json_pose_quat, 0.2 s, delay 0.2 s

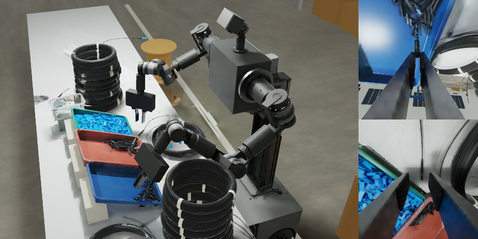R 438 -232 82, 9 8 -99, -71 71 -1, 29. L 592 306 138, 55 6 -83, -21 98 -7, 6. Camera 830 1476 1274, -28 -78 -56, -94 34 0
{"right": {"position": [0.438, -0.232, 0.082], "rotation": [0.058, -0.382, 0.922, 0.021], "gripper": 0.029}, "left": {"position": [0.592, 0.306, 0.138], "rotation": [0.291, -0.111, 0.950, -0.003], "gripper": 0.006}}

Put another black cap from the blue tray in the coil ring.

{"right": {"gripper": 0.030}, "left": {"position": [0.580, 0.283, 0.139], "rotation": [0.285, -0.104, 0.953, -0.012], "gripper": 0.002}}
